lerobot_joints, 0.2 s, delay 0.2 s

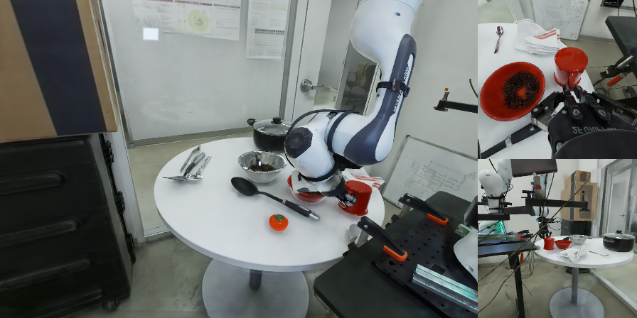R joints -22 41 30 -142 -85 116 -2, 336 -54 77, -4 -70 -71, -100 2 4, 14. Camera 33 550 506, 74 -50 -45, -55 -83 3
{"j1.pos": -21.8, "j2.pos": 40.8, "j3.pos": 29.6, "j4.pos": -141.9, "j5.pos": -85.4, "j6.pos": 116.3, "j7.pos": -2.0, "grip.pos": 17}

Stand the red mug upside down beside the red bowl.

{"j1.pos": -18.6, "j2.pos": 45.6, "j3.pos": 27.3, "j4.pos": -138.9, "j5.pos": -88.6, "j6.pos": 113.8, "j7.pos": 3.3, "grip.pos": 0}
